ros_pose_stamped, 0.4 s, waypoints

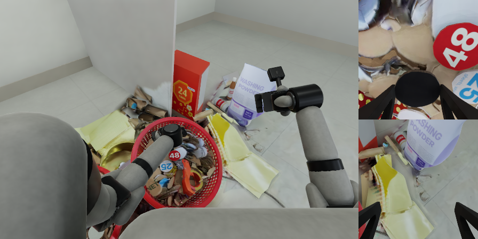R 591 -284 477, 75 -13 -65, 2 -98 22, 89. L 535 142 240, 18 11 -98, -86 -46 -21, 52. Base. Camera 65 60 914, 70 0 -72, 0 -100 0
right_pose: {position: {x: 0.5914, y: -0.2840, z: 0.4771}, orientation: {x: 0.907, y: 0.055, z: 0.405, w: 0.097}}
right_gripper: {position: 0.0892}
left_pose: {position: {x: 0.5354, y: 0.1424, z: 0.2400}, orientation: {x: -0.853, y: 0.511, z: -0.047, w: 0.095}}
left_gripper: {position: 0.0518}
base: {forward: 0.0000, left: 0.0000, turn_left: 0.000}

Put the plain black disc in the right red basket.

right_pose: {position: {x: 0.5914, y: -0.2839, z: 0.4769}, orientation: {x: 0.907, y: 0.055, z: 0.405, w: 0.097}}
right_gripper: {position: 0.0885}
left_pose: {position: {x: 0.5344, y: 0.1430, z: 0.2388}, orientation: {x: -0.853, y: 0.511, z: -0.045, w: 0.095}}
left_gripper: {position: 0.0660}
